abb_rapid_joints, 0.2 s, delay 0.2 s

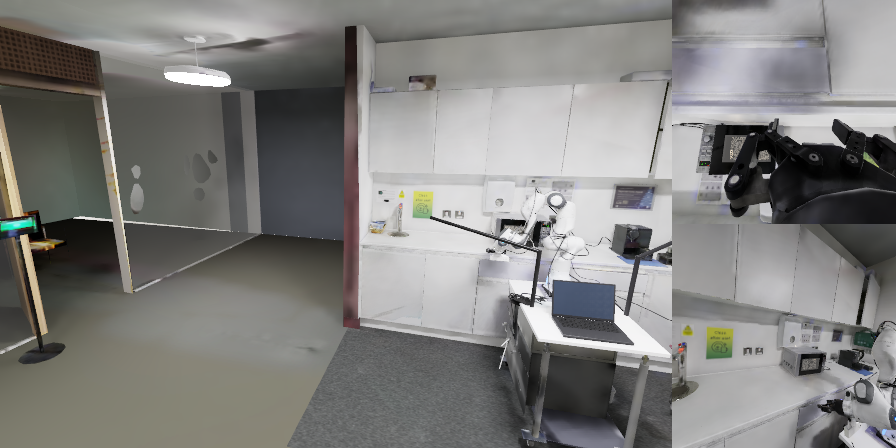R joints 8 3 74 -148 -82 118 146, 244 399 31, 85 0 -52, 1 100 0, 88. Camera -2714 901 913, 94 27 -23, 28 -96 0
MoveAbsJ [7.5,3.2,73.7,-148.4,-81.7,118.4,146.0], vmax, fine, tool0;
g_MoveTo 87.6;

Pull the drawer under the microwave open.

MoveAbsJ [14.8,22.3,60.6,-145.0,-99.4,104.7,152.1], vmax, fine, tool0;
